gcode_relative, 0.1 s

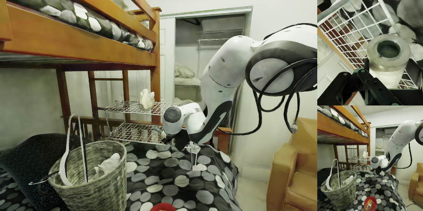R 744 42 211, 63 -45 -63, -1 81 -59, 60. Camera 57 534 590, 84 -49 -22, -50 -86 0

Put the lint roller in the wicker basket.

G91 G1 X-3.6 Y7.0 Z4.4 A0.9 B0.2 C-0.5 S18.9
